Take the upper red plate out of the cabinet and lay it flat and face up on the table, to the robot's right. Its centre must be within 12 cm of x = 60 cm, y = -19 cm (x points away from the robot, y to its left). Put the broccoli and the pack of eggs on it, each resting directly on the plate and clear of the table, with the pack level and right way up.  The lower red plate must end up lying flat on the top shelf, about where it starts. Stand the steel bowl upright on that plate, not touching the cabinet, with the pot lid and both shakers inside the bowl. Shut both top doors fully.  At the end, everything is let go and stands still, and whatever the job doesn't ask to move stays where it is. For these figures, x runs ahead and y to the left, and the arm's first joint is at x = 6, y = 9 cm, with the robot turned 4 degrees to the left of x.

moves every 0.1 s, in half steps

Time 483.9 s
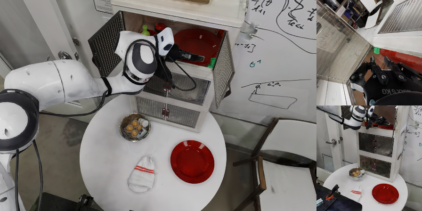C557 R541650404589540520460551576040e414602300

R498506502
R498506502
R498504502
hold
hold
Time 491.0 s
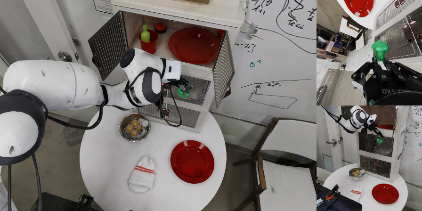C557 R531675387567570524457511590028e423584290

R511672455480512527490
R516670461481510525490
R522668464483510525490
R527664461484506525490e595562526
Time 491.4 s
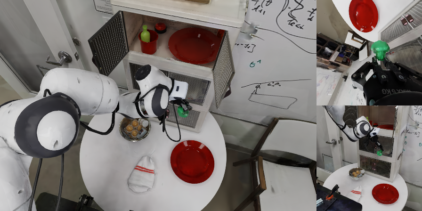C557 R534707377557582509463515592028e435594296

R533660458486504526490
R539652451488498526490
R544646446490494527490
R547640442494490529490
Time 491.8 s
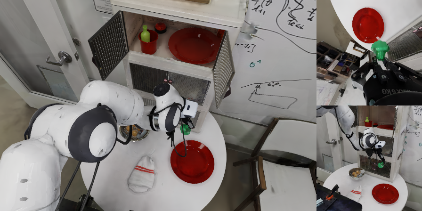C557 R541733366544590501462517591028e451604298

R549638441498486530490
R551634441500484531490
R555634442502482529490
R557634444504482529490
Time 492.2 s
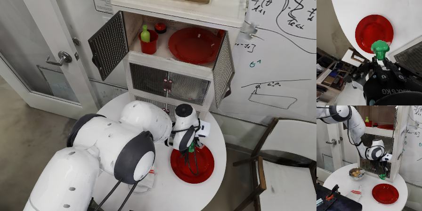C557 R549756351528596500455513588028e471616293

R557636444504482529490
R557640444502482529490
R556642446502482529490
R554634456501482527490
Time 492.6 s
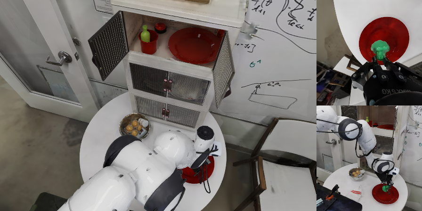C557 R555776339513599501448506585028e487630283

R551628464501482523490
R537602489503486515490
R524580513503490505490
R512560529502492500490
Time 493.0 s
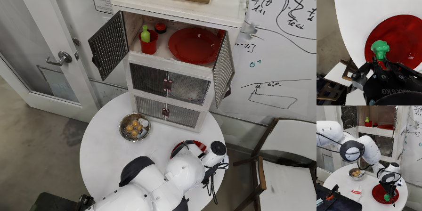C557 R561793330501600501444500583028e493650273

R506550538503494496490
R505528536501494496490
R506514530501494496490
R501506523499494496490
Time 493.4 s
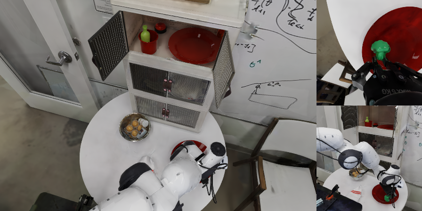C557 R562799332501600502444498583027e490661272

R500502520499494496490
R499500516499492496490
R497498516499492496490
R497498514499494496490
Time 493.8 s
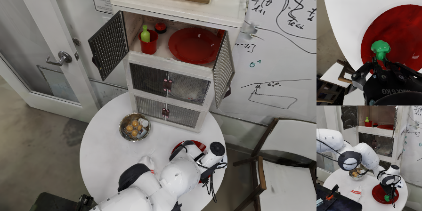C557 R562800333501600503443498582027e489663272

R500496510
R503494505
R506494499
R507494497
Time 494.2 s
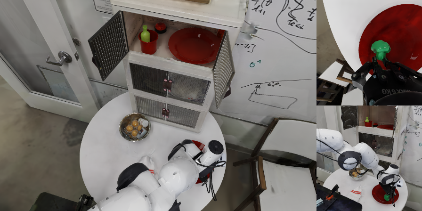C557 R561800335502600503442499581027e488663273

R505494497
R503496496
R500496498
R498496498
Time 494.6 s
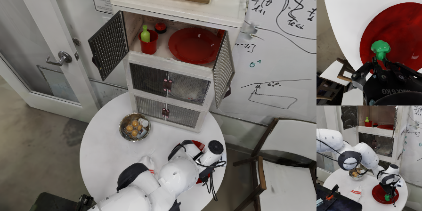C557 R562800335503600503441500581027e488663272

R498496498
R496496497
R496496497
R496498497
R496498497
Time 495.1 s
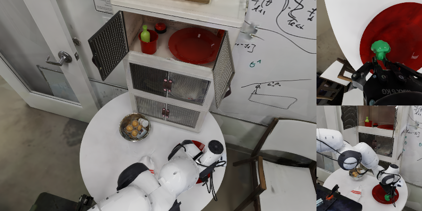C557 R562800335503600503442500581027e489663273

R496498497
hold
hold
hold
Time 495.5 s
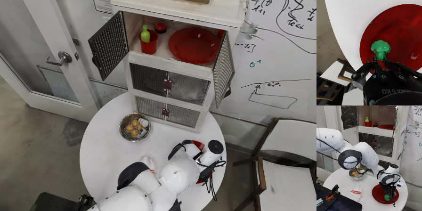C557 R562799334503600502442500581027e489662273

hold
hold
hold
R502490500500500500514
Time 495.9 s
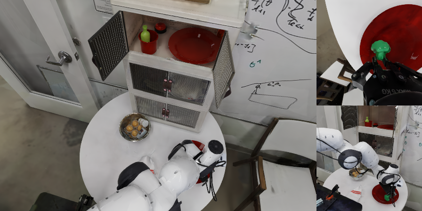C557 R562799334503600502442500581027e489661273

R502478500500500500514
R500452500500500502514
R498430500500500502507
R469420514500496500500
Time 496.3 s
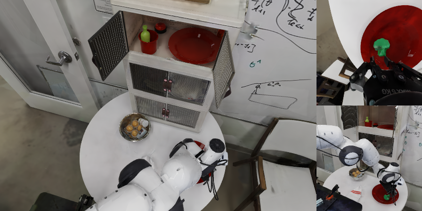C557 R563794335504600503442500581041e490655274

R439418528500492500500
R398426546500488500500
R369432560500484500500
R355434568502482498500
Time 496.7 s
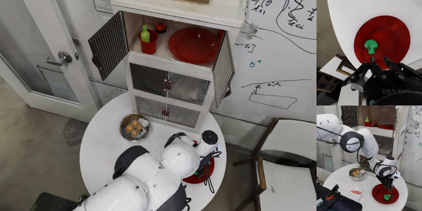C557 R552784343505600505437499578040e489640279

R353434567503482496500
R360434563503484496500
R365434560501484496500
R371440561501486496500
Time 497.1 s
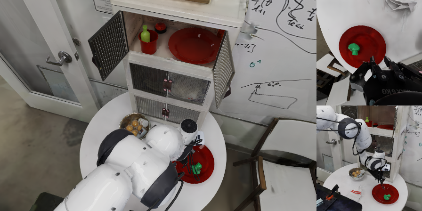C557 R531776355506599508430498572040e482627287

R372450563501486496500
R374466566501490496500
R373482570499492496500
R374498574499496496500
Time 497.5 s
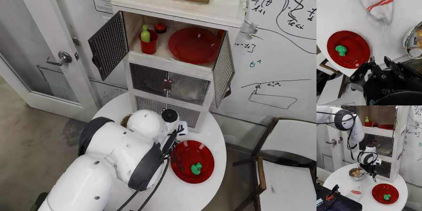C557 R510771365506599509427498568040e472620293

R375508580
R374516584
R375520588
R376526593
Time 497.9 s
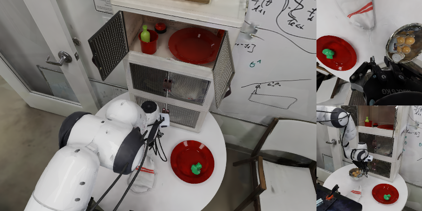C557 R492771374507599509426499567040e461620299

R378532597
R379538601
R378540605
R376542607
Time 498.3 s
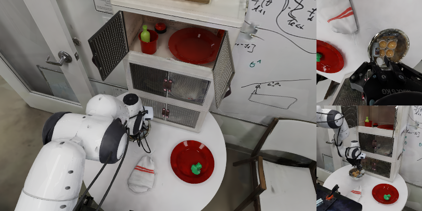C557 R472773385507599509426499567040e449624304

R373544608
R413538584e450588512
R453534560e474572507
R490528537
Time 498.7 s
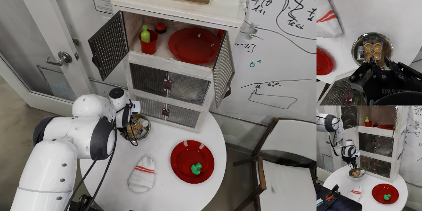C557 R455775395507599509426500567040e440631307

R507524526
R508520522
R504516521
R499512524
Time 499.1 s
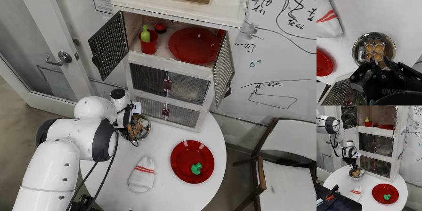C557 R456779395508599507427501568040e440634307

R498500530
R499490533
R498484530
R498484520
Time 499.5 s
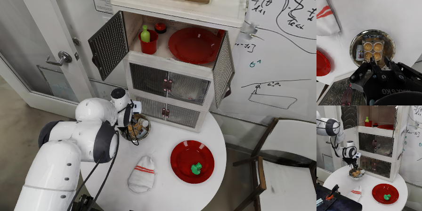C557 R457779398508599508426500568040e440637307

R498490510
R498496500
R499500494
R499500494
R499500494
R499500494
R499500494
R499500494
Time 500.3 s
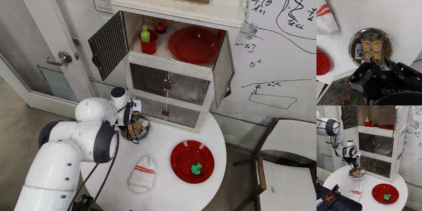C557 R456778399508599509426500568040e440637307

R499498496
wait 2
R500496500
R500496500
R496518499
R492542498
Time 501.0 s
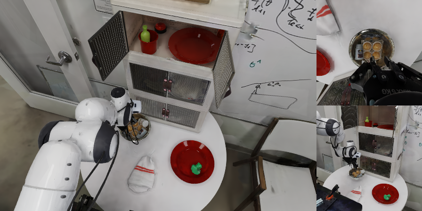C557 R456779398508599508426500568040e440638307

R492558500
R493572505
R497570516
R501564523
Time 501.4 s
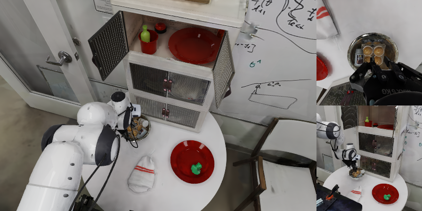C557 R455787396507600507426501568040e440643306

R503556525
R505552526
R505552524
R508552522
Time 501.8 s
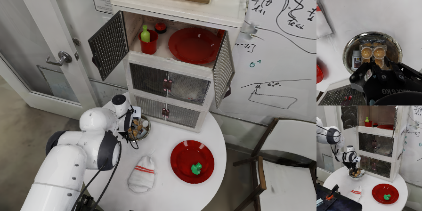C557 R455792397507599508426500567040e440650305

R506540520
R504530519
R503520515
R503514513
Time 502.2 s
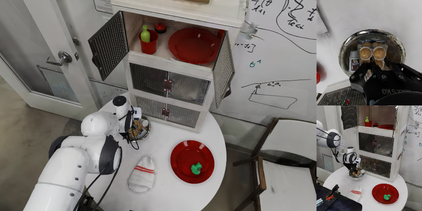C557 R455796398508599508426500568040e440656304

R502512511500500500460
R502510509500500500460
R502508511502500500463
R500508510502500500463
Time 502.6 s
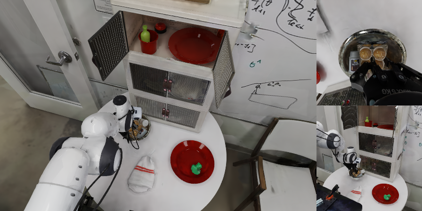C557 R456796398508599507426501568038e440658303

R500506508504500501463
R501506506
R499506506
R499506506
R499506506
R499506506
R499506506
R499506506
R499506506
R499506506
R499506506
R499506506
R499506506
R499506506
R499506506
R499506506
R499506506
R499506506
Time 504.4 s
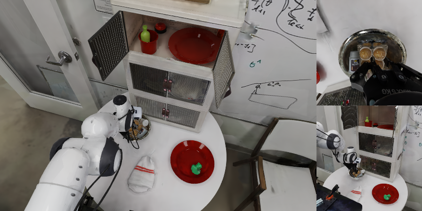C557 R456796399508599507426501568038e440658303

R499502506504500501514
R499500506
R502498509
R506496511504500501496
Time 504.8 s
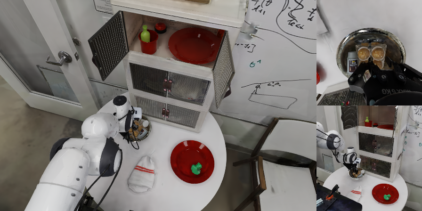C557 R456797398508599507426501568051e440659303

R505496515504500501489
R505496515504500501490
R501494516
R499494514
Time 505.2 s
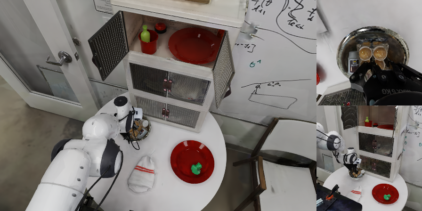C557 R457798398508599507427501568040e440660302

R499490514504498501460
R499488514502498500460
R499490514502498500462
R498490512502498500470
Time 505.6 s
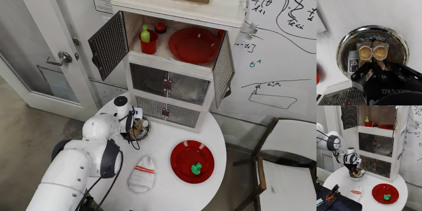C557 R457798398508599508427501568030e440661302

R498490512502498500470
R498492510502498500470
R498494508
R499496504
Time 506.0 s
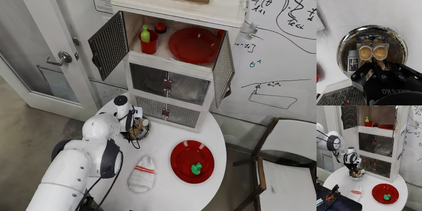C557 R457797400508599509426500568030e440661302

hold
hold
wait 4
R500490500
R500480500502500502490
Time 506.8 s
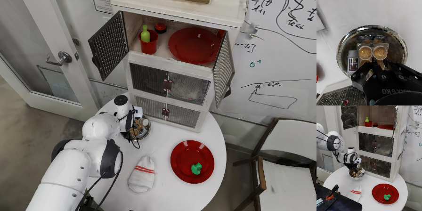C557 R457797400508599509426500568030e440660302

R497476504512500513490
R495470505520500523490
R494470501528500532490
R495468493531500537490
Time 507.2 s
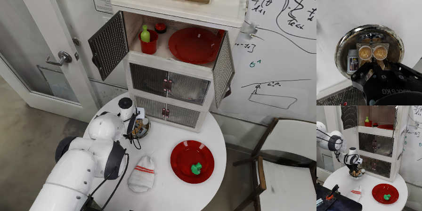C557 R456795403500598517427488567030e444659302

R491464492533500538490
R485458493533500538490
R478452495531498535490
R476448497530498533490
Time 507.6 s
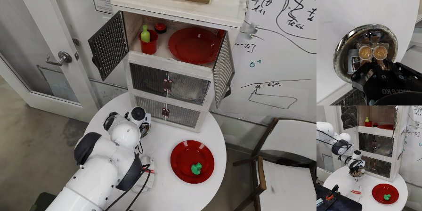C557 R456792403481592533432463564030e458656298

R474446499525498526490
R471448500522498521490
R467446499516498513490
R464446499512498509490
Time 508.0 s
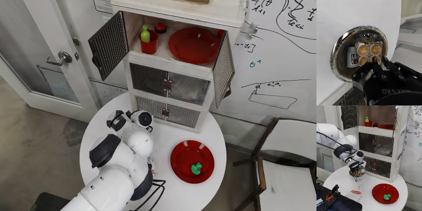C557 R454785404470585543438448559027e469655293

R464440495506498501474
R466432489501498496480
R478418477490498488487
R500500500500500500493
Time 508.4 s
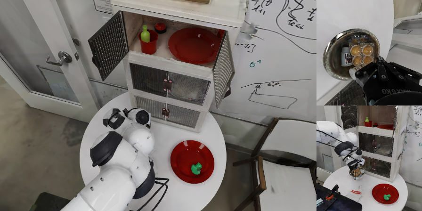C557 R450777406468583545438446556001e471650294

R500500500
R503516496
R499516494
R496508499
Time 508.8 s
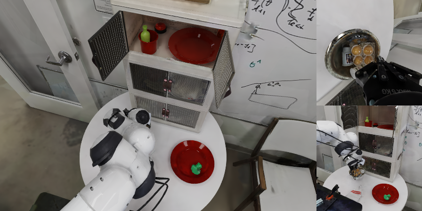C557 R450779405468583545439446558001e471650294

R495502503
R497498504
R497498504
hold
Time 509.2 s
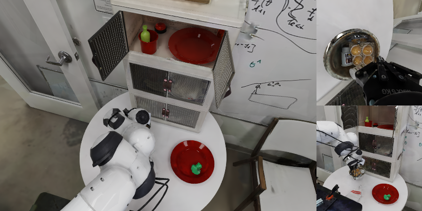C557 R450778406468583546439445557001e471650294

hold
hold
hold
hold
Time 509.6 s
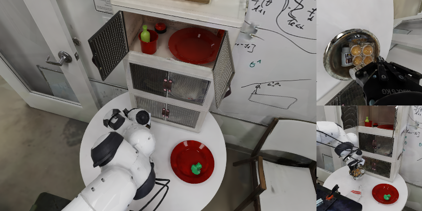C557 R450779406468583546438445556001e471651293

hold
hold
R515504495494500491540
R529508488487502483540
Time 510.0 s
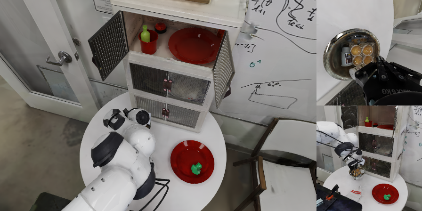C557 R451779406469583545438446557008e471650294

R543512480481502476538
R550508478476502470528
R537496487480500477519
R524488495487500485509
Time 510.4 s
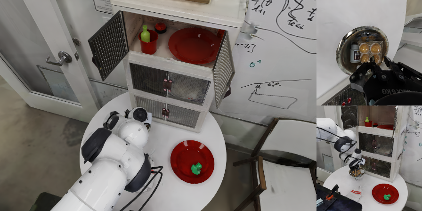C557 R456782403478589539433457561040e466648297

R515486497491500492500
R512490492491500496500
R510492490492500498500
R508492489492500498500
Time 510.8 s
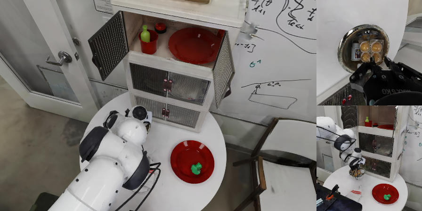C557 R457782403480590538433459562041e465646298

R505490495494500499500
R499492496
R497496495
R495500493
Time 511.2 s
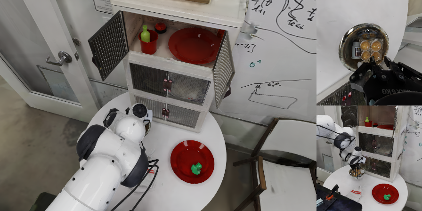C557 R458780404480591536432461562041e464645299

R498502491
R500502492
R499500496
R500498498
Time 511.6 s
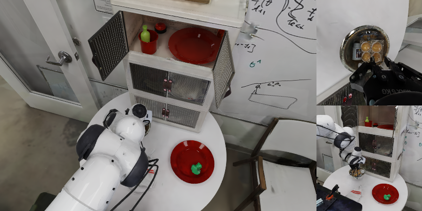C557 R457781402480592535432461563041e464644299

hold
hold
hold
hold
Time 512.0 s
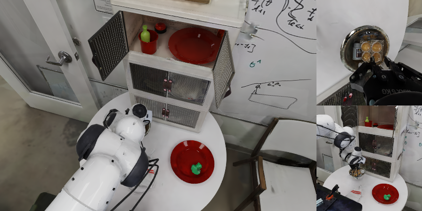C557 R458781402480592535432461563041e464644299

hold
hold
R497500504
R497500504
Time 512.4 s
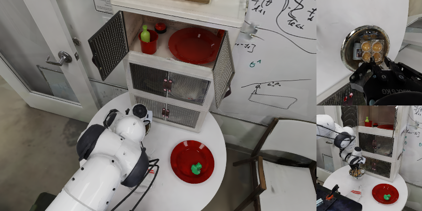C557 R458781402480591535433461563041e464644298

R491518504503496505500
R486538507506494509500
R486550509506494509500
R491560512507494508500
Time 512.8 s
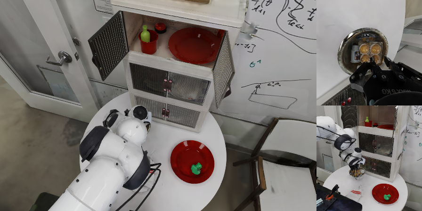C557 R455782402476590537434458562041e465647298

R498560518505494505500
R499556524504496503500
R501552527
R503552527
